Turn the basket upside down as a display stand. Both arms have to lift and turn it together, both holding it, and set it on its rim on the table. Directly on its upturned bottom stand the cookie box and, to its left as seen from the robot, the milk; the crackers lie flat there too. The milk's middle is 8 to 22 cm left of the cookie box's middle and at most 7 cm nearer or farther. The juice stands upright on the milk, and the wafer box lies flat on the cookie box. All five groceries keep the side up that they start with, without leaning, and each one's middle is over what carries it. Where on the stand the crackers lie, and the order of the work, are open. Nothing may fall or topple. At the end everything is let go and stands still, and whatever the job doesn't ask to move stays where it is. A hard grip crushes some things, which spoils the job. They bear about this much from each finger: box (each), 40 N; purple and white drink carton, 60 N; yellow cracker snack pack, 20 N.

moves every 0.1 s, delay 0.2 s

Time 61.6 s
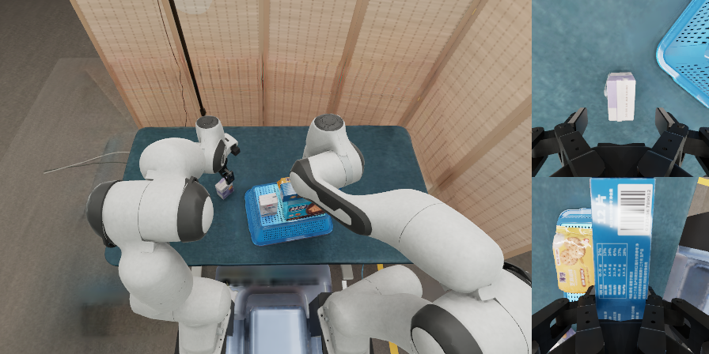C559 R537712362500600500520500402040e580618255 L453750396500600499575499433076e447619300

R500514502
R500510502
R500507501
R499503501500500501526
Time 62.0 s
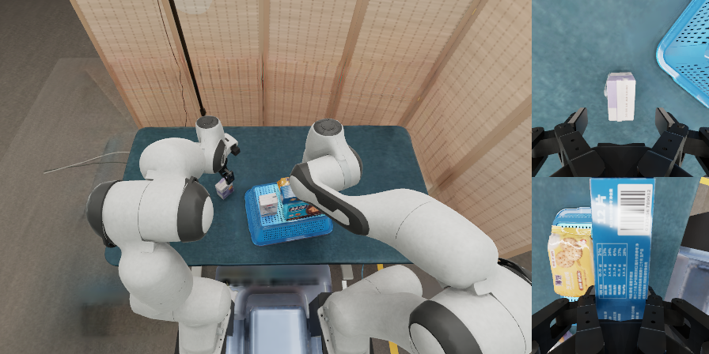C559 R537717362500600500520500402040e580617256 L453750396500600499575499433076e447619300

R499502501500500501526
R499502501500499500523
R499502500500499500514
R499502500500500500505
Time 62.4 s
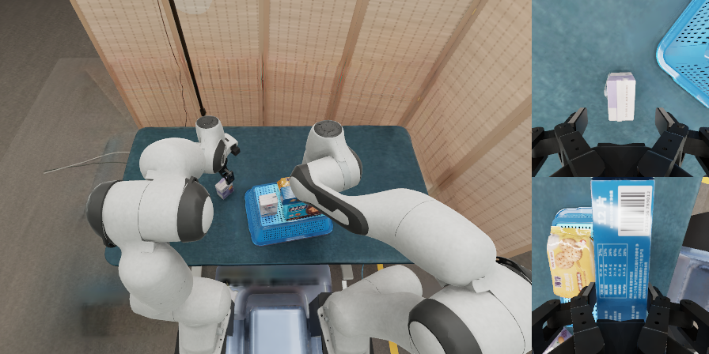C559 R537718362500600500520500402057e580617256 L453750396500600499575499433076e447619300

hold
hold
hold
hold
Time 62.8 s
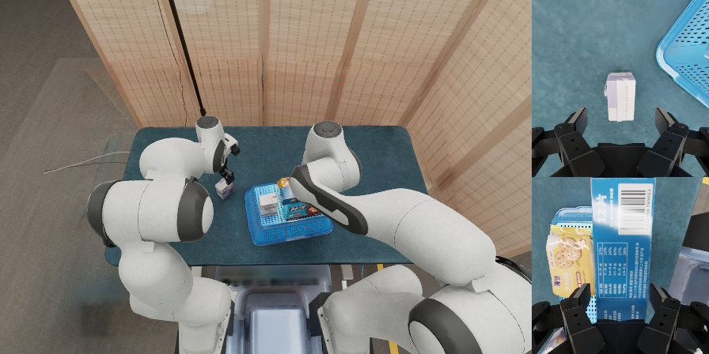C559 R537718362500600500520500402066e580617256 L453750396500600499575499433076e447620300

hold
R500483500 L500510500
R500466500 L501521500500499500500
R510453498499500500519 L501533500
R520455497499500500519 L501536501
R543470498499500500516 L500530501
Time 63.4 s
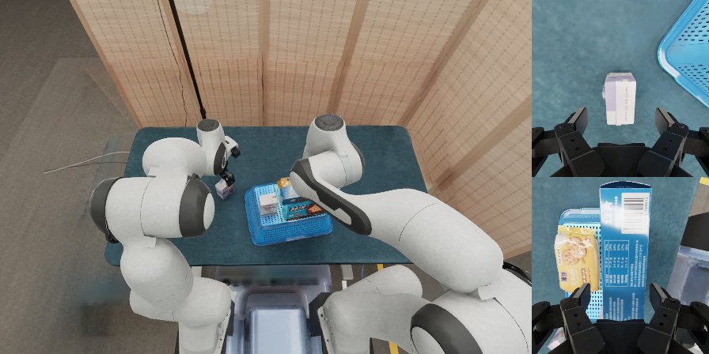C559 R537709363500600501520501402068e581618254 L453756395500600499575499434076e447621303

R558479498500500500506 L500524501
R566492497 L501517501
R563497496 L501513501
R562506496 L501507501501499500460
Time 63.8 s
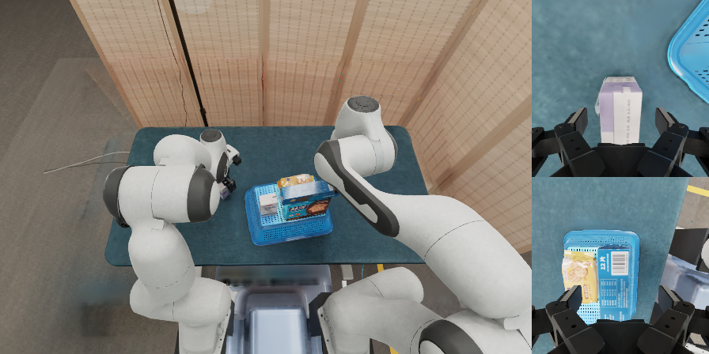C559 R556697363500600500520500402085e583620246 L453767395500600499575499434076e448625311

R563510497 L501503502501499500460
R553515498 L501501501500500500460
R541519499 L500501500500500500460
R521517500 L500501500500500500460
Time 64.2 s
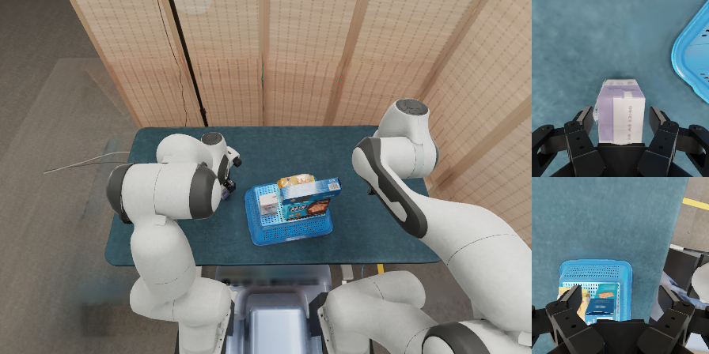C559 R582699362499600500520500402085e585622242 L454770395500600500576500435059e449626313

R509513500 L500501501500500500460
R501505500 L500501500500500500462
L500501500500500500462
L500501500500500500463
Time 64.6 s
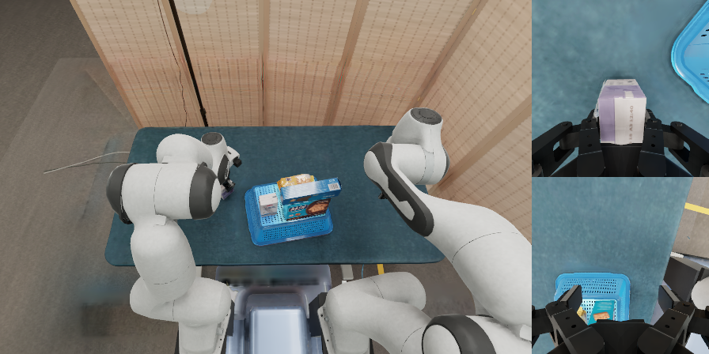C559 R591705362499600500520500402085e585622243 L454770395500600500576500435038e449626313

hold
L501486500
L501471500
L506451495500504500490
L510443490500508500490
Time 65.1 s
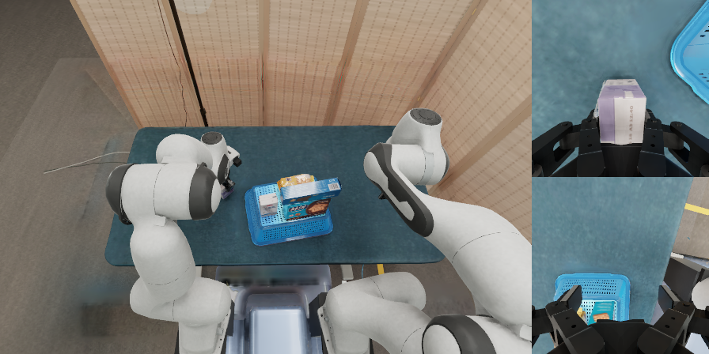C559 R591706362500600500520500402085e585622243 L454767396500600500576500435038e448625311

L517447485500511500490
L520451483500512501490
L524454481499512501490
L525454479500512500490
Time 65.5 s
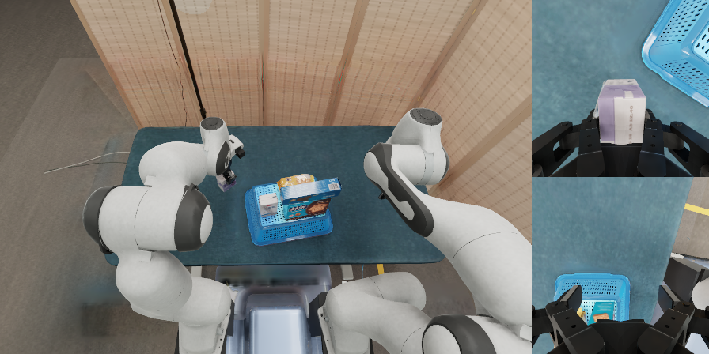C559 R591706362500600500520500402085e585622243 L459745392500600500566500425038e447618294

L527457478500512500490
L528460477500512500490
L532462475499512500490
L532462475500512499490
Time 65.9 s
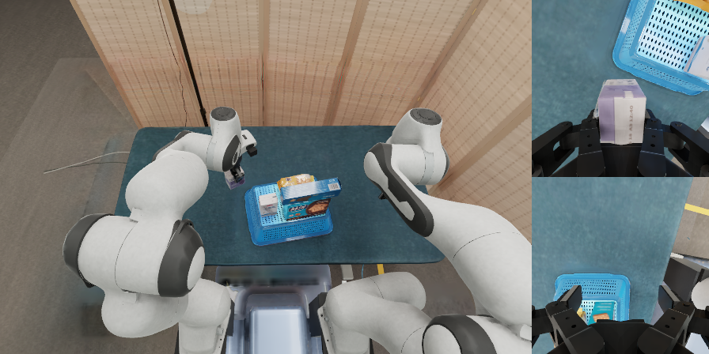C559 R591706362500600500520500402085e585622243 L471727384500600500551500414038e447615277

L533464474500512500490
L535468473500512500490
L538474471499511500490
L539479470499510500490
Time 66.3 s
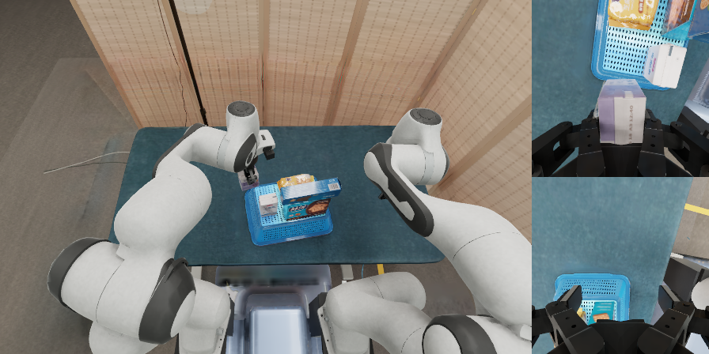C559 R591706362500600500520500402085e585622243 L485712373500600500534501406038e445615265

L529495477500506500490
L520508485500503500490
L506517494
L503516498
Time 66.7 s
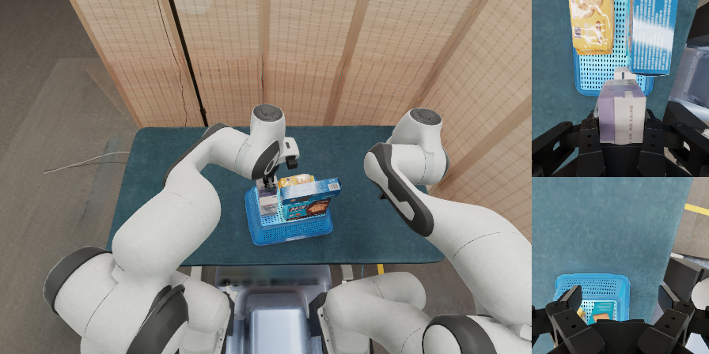C559 R591706362500600500520500402085e585622243 L500706363500600500522500402038e444616260

L501507500
hold
L500497500
L500497500
